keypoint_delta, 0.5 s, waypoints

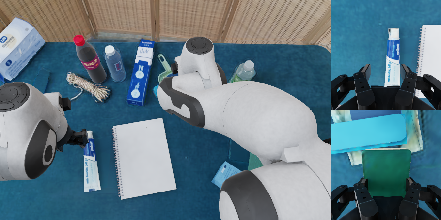R 93 836 415, 0 100 0, 95 -1 31, 58. L -275 724 208, 0 100 1, 98 0 18, 55. Camera 855, 1 91 41, 100 -1 0

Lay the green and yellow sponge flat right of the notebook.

R502491494537499512462500487 L500500500504500501496500499
